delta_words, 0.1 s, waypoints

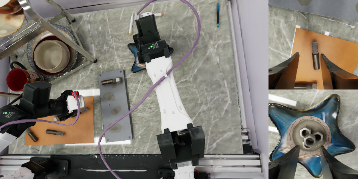R -26 632 232, -14 86 50, 96 -1 30, 44. L -334 615 -4, 50 86 12, 30 -4 -95, 45. Camera 707, -14 98 10, 99 14 0

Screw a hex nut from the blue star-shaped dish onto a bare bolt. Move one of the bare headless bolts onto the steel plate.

R ccw 1 open 1 L left 35 down 10 near 25 tipaway 1 ccw 4 tipleft 1 open 1
